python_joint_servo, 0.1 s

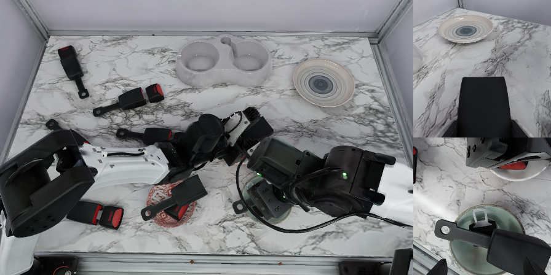R joints 63 86 67 -55 8 24, 169 -127 139, 25 19 -95, 60 -80 0, 71. L joints -56 128 75 29 3 1, 327 -103 78, 47 -78 -41, -86 -52 -1, 48. Camera 1 -6 720, 44 2 -90, 1 -100 -1
right.servo_j([1.094, 1.493, 1.169, -0.956, 0.134, 0.424])
right.gripper.move(0.071)
left.servo_j([-0.972, 2.232, 1.310, 0.499, 0.046, 0.009])
left.gripper.move(0.048)

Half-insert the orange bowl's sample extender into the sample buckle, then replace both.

left.servo_j([-0.967, 2.160, 1.330, 0.426, 0.060, 0.025])
left.gripper.move(0.004)
